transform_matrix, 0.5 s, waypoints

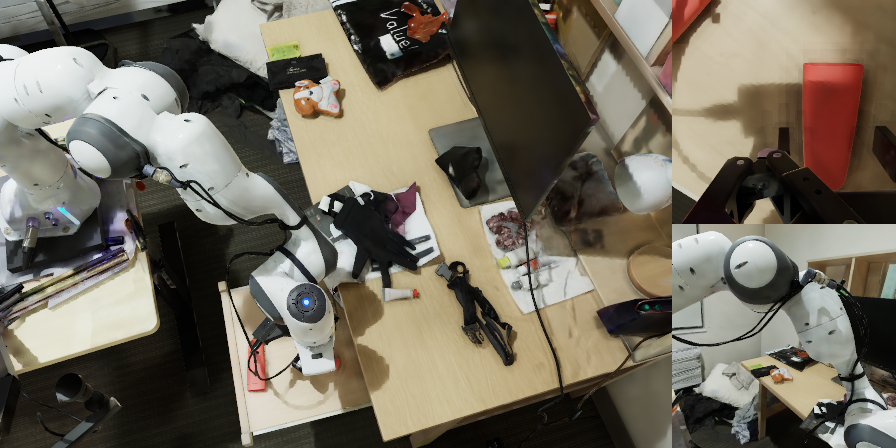R 445 -479 -43, 1 0 -100, 79 61 1, 63. Camera 400 -790 1202, 13 43 -89, 95 -31 -1
matrix: -0.607 0.795 0.015 0.445 0.795 0.607 0.005 -0.479 -0.005 0.014 -1.000 -0.043; gripper: 0.063

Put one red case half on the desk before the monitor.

matrix: -0.587 0.809 -0.004 0.445 0.809 0.587 0.007 -0.480 0.008 0.001 -1.000 -0.061; gripper: 0.064
